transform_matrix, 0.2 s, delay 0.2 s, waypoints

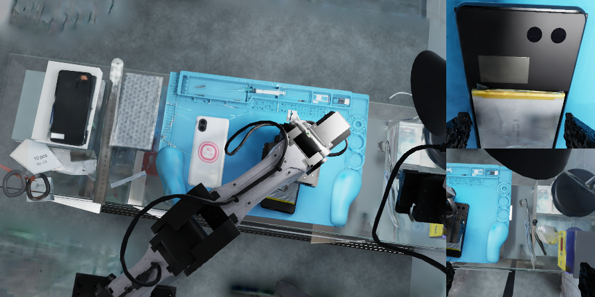R 279 -268 322, 48 2 -88, 4 -100 0, 94. L 311 -68 29, -2 1 -100, -7 -100 -1, 72. Camera 135 42 1142, 18 3 -98, 14 -99 0
right matrix: 0.878 0.039 0.477 0.279 0.033 -0.999 0.020 -0.268 0.478 -0.002 -0.878 0.322; gripper: 0.094
left matrix: 0.997 -0.073 -0.015 0.311 -0.073 -0.997 0.008 -0.068 -0.016 -0.007 -1.000 0.029; gripper: 0.072

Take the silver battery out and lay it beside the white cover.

right matrix: 0.878 0.039 0.478 0.279 0.033 -0.999 0.021 -0.267 0.478 -0.002 -0.878 0.322
left matrix: 0.996 -0.084 -0.007 0.312 -0.084 -0.996 0.009 -0.068 -0.007 -0.009 -1.000 0.027; gripper: 0.071
